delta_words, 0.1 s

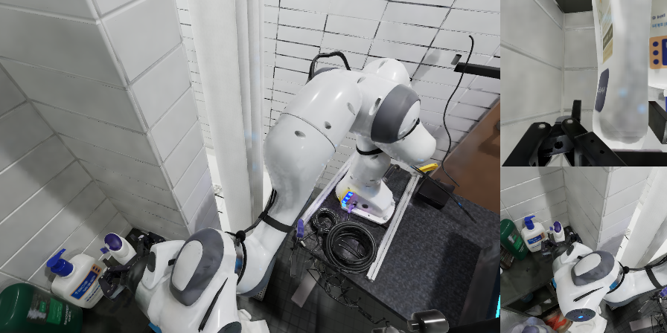R -294 547 212, -74 39 54, -59 -1 -81, 63. Camera 838, 0 76 65, 100 0 0

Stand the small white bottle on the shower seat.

R right 22 down 1 near 13 tipright 1 open 5
